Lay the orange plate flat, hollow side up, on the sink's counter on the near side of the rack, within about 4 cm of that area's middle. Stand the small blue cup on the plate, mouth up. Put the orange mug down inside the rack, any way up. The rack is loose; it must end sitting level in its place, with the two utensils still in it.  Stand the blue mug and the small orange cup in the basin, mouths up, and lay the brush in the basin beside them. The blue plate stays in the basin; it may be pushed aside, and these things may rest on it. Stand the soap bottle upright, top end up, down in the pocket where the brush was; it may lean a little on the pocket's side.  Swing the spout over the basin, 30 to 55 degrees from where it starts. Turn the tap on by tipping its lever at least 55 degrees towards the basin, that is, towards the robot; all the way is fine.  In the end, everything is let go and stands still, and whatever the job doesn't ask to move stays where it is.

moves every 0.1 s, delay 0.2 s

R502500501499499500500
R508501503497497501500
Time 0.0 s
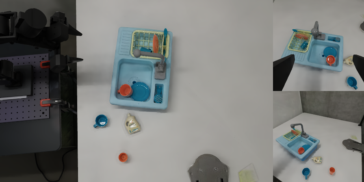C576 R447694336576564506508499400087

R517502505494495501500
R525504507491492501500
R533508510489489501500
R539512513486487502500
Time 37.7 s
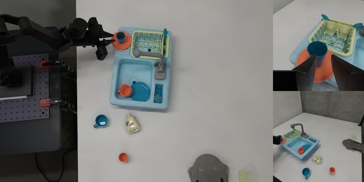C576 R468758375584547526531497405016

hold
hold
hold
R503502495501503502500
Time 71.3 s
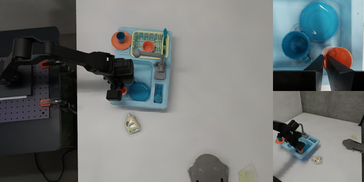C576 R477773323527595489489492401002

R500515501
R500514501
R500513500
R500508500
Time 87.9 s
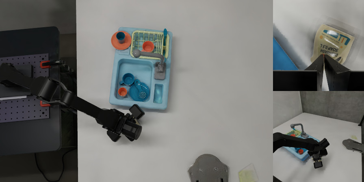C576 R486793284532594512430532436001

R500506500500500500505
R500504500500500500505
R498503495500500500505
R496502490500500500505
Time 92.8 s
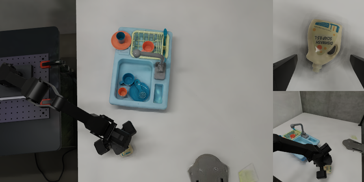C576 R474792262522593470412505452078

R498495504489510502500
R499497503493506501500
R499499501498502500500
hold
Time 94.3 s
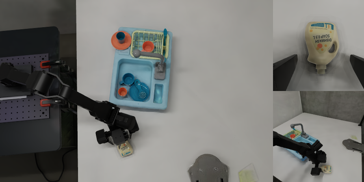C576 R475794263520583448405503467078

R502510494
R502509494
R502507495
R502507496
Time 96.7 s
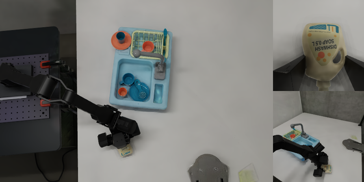C576 R477796259520582447405503468050

R500485500502500504500
R501486500504500506500
R500486500505500508500
R499487501505500508500
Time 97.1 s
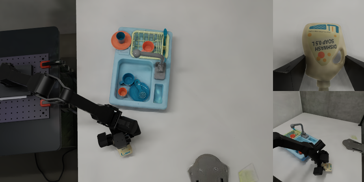C576 R476790259516585450405499468050

R500491501505518494500
R500497500506537481500
R500500500507547474500
R500500500507546474500
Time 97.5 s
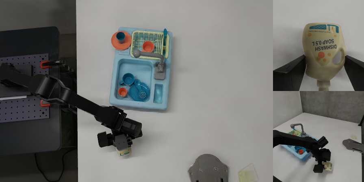C576 R476787259510588453401507492050

R500501500506546475500
R501499500506546474500
R501499500507546474500
R500500500507546474500
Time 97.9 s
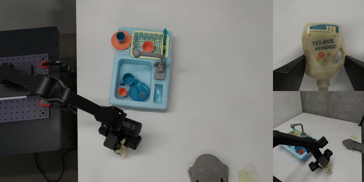C576 R476787259509588453425537554050

R501498500506546474500
R500499500506546474500
R501499500504528484500
R501499500501509495500
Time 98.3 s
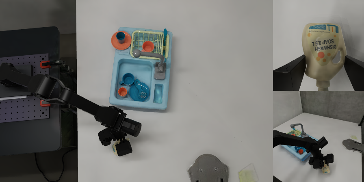C576 R476787259509588453488547587050

hold
hold
hold
hold
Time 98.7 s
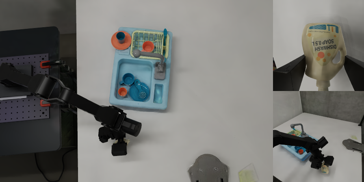C576 R476787259509588453497547588050

R513494509502500494500
R542478535508499482500
R575457570516497469500
R591436601524494461500
R582426616529491463500
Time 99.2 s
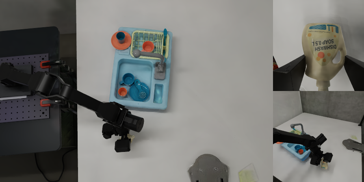C576 R491780272529588462506538592050

R559429608529490471500
R533450573520493482500
R512479530509497493500
R502498505
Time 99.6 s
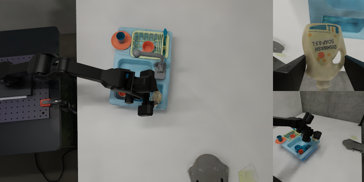C576 R518753313566575498504499600050

hold
hold
hold
hold
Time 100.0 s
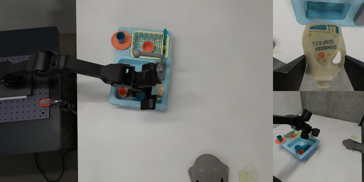C576 R518753313566575499504498600050

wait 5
R500506501500500497500
R500510502499500494500
R500514504499500493500
R500512505500500492500
R501511503500500492500
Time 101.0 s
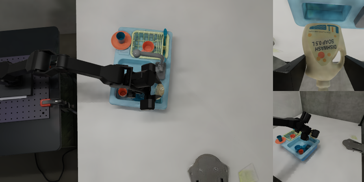C576 R518757314571571498504499600050

R500512503500501492500
R500512503500500494500
R500514503500500496500
R501513502
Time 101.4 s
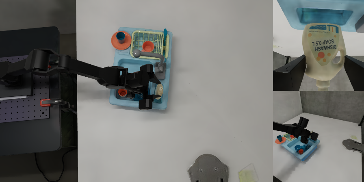C576 R518762315578563497505498600050

R500514501
R500514501
R501514500
R501513500
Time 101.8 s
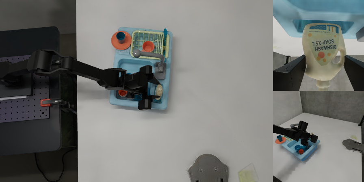C576 R518767316579561498504498600050

R501511500
R500510500
R500509500
R500507501
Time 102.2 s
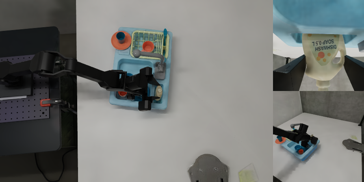C576 R518772316579561498504498600050

R500505500
R500503500500500500523
R500503501500500500523
R499503500500500500513
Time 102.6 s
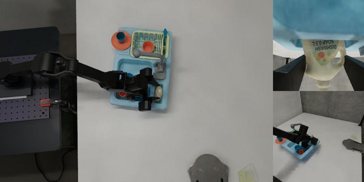C576 R519773316579561498504498600059

hold
hold
hold
hold
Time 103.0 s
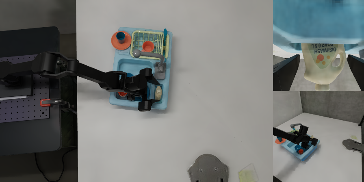C576 R518774316579561498504498600071

R497495500
R494490500
R492488500
R492488500
R491488501
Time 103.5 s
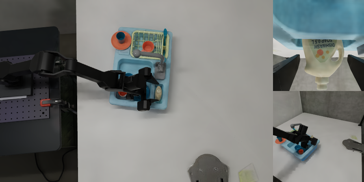C576 R517771316579561498504498600071

R492488501
R492489501
R492489501
R493490500499500494495
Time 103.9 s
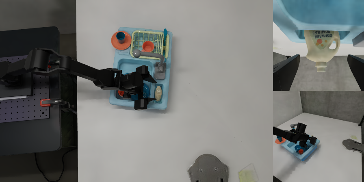C576 R513766316579561498504498600071

R494492500499500487495
R496497500500500490490
R498500500500500497490
R501498500500500499490
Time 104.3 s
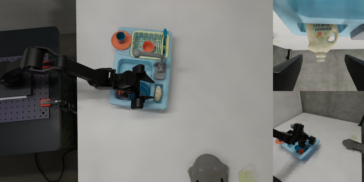C576 R511763316586551497504499600062

R501499500500500500490
R501499500500500500490
R500500500500500500490
R500499500500500500490
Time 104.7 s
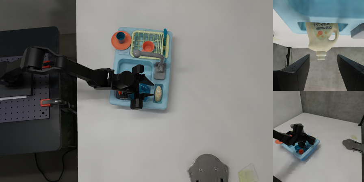C576 R511763316586552497504499600041

R500500500500500500490
R500501500500500500490
R500500500500500500490
R500500500500500500494
